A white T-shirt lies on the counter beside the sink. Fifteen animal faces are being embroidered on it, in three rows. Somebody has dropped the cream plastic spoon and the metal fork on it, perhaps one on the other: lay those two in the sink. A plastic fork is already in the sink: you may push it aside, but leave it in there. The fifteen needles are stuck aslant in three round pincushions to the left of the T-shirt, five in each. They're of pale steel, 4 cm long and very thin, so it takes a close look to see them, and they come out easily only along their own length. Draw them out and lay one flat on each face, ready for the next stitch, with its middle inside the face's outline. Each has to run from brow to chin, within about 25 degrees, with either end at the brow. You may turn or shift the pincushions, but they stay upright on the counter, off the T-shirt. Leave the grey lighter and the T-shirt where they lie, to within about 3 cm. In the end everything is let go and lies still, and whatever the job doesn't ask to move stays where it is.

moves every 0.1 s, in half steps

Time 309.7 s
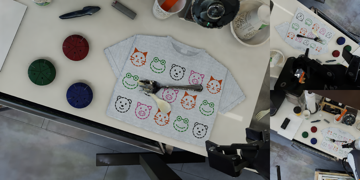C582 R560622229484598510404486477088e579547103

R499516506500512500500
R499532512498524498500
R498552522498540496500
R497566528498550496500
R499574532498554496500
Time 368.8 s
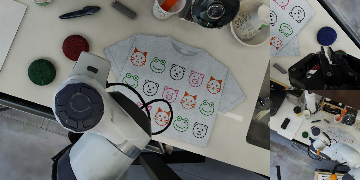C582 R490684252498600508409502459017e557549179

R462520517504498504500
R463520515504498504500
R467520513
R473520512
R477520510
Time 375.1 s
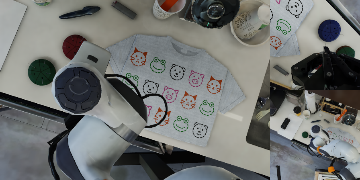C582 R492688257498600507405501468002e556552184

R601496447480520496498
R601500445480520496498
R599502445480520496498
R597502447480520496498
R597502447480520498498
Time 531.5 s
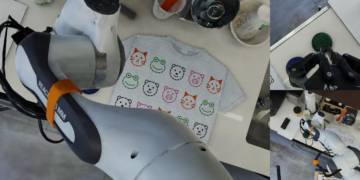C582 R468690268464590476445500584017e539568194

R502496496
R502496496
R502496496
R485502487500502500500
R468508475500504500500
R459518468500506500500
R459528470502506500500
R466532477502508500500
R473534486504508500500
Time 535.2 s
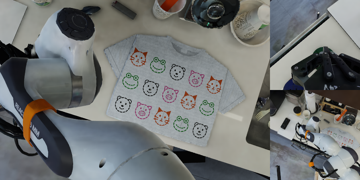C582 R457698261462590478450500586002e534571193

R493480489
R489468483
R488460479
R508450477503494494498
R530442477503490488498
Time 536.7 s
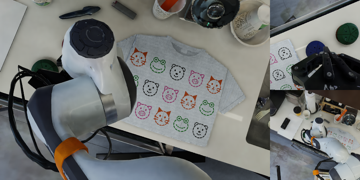C582 R487690258488598485424501565002e542557183

R606514485524468484498
R606514485523468486498
R606514485523466486498
R604514485523466488498
R602512485523468488498
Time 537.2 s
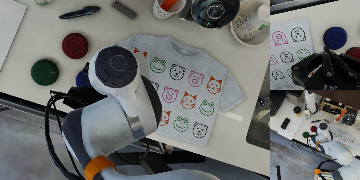C582 R507694258500600498413501549002e547553180

R594518484523470490498
R582520485519474492498
R568520486517476493498
R553518489512480495498
R541514490512482497498
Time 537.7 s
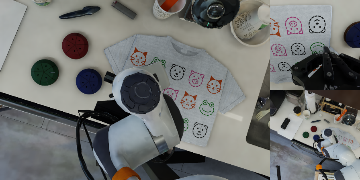C582 R521699257504600509407501537002e549551179

R527506492508486497498
R518508496506490499498
R512510497504492498498
R510512499504494498498
R510518501504494498498
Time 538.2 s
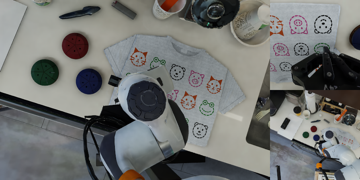C582 R524701256504599511406500535002e549551179

R512522501504494498498
R512524503504494498498
R512522503504494498498
R512516505504494498498
R510510505
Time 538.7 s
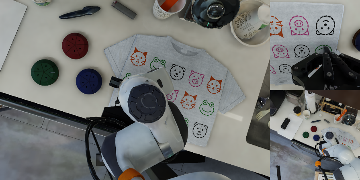C582 R525704255504599511406500534002e548552180

R508506505
R508504505
R508504505
R506506503
R504504502
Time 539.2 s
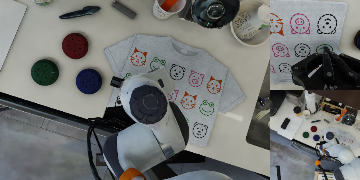C582 R526704256505599513405500532002e548553180

hold
hold
hold
hold
R498500500500500500515
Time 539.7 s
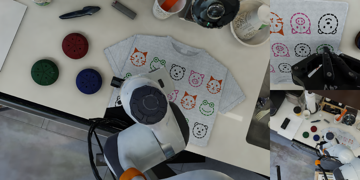C582 R526705256505599513405500532002e548553181

R498500500500500500515
R498500500500500500513
hold
R494478501
R490458503498498500500
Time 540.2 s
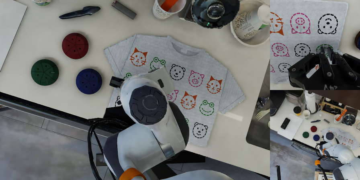C582 R525704256505599513405500531017e548553180

R463436507494492501500
R443420507490488503500
R423420509486482503500
R413428508484480503500
R411440508482478504500
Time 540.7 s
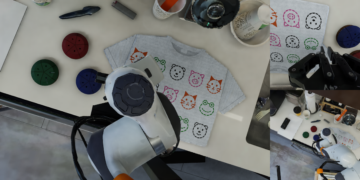C582 R514693259503599510402501521017e549550177

R409456508480476504500
R409470512478472504500
R406484516476470502500
R404496519476468502500
R400506521474468502500
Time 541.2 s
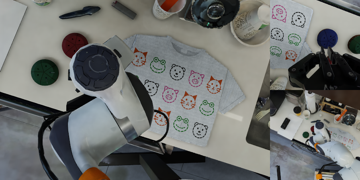C582 R498687261501600500400501501017e546552179

R398510523474468500500
R395510525472468499500
R393508525472468499500
R391506524472468499500
R397504525474470500500
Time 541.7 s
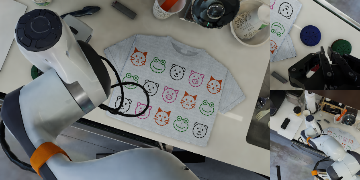C582 R480688264505599488402503479017e538562187

R420504521478478500500
R432504518482482500500
R442502515482484498500
R447498511484484499500
R453496512486486499500
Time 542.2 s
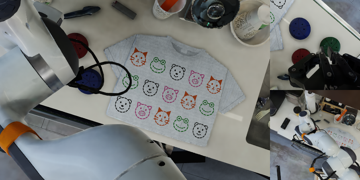C582 R469689266508598481406501467017e532572193

R459496510488488499500
R471496507490492499500
R475496506492494497500
R478496504492494497500
R476494502492492497500
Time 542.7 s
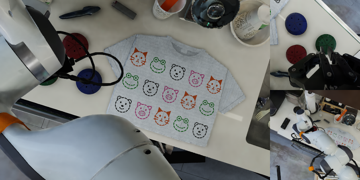C582 R465689267510597478408501462017e529578196

R476494502492492497500
R478494502492494497500
R484494501492496497500
R490494499494498499500
R494494499494498499500
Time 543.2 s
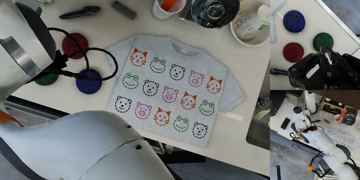C582 R462689268511597477409501459017e528582197

R496492498
R496492496
R496494498
hold
hold
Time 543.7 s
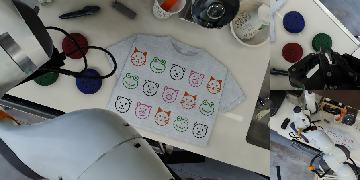C582 R461688268512596475409500459017e527583198

hold
hold
hold
hold
R508508481500502500500
R515518465500504500500
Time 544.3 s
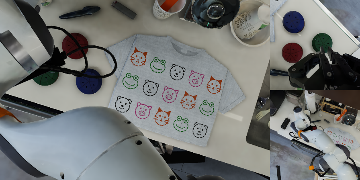C582 R461689267512596474409500459017e528584198

R515518465
R517522463502506500500
R515520463504508500500
R515520463504508500500
R515516465504508500500
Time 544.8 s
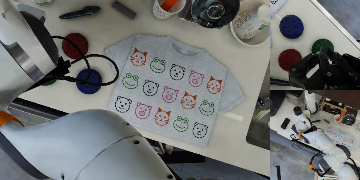C582 R463695263512595473409500458017e528582198

R513512469504508500500
R512508473506510503500
R510506475506510503500
R510506475506510503500
R510506473504510502500
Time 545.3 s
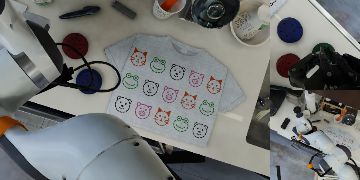C582 R465698260512596473409500459017e528581197

R508504477504508500500
R506498480504508500500
R503494484504508502500
R503492488504508502500
R503492488504508502500
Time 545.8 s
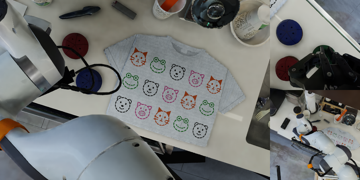C582 R465699259512596473409500459017e529580196

R503492488504508502500
R505494486504508500500
R507498485
R507504487
R507506493
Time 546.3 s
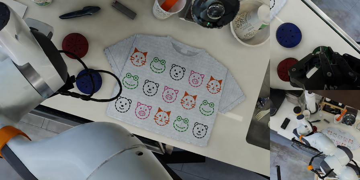C582 R466698257510596475407500463017e529577195

R504506498
R502504504
R498502504
R496502504
R496502504
R496502504
R496502504
R496502504
R498502504
R498502504
R498502504
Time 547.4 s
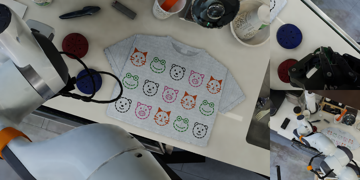C582 R466698257511596475407501463017e529576194

R498502504498500500483
R498504502498500500483
R500504502498500500486
hold
R505496492
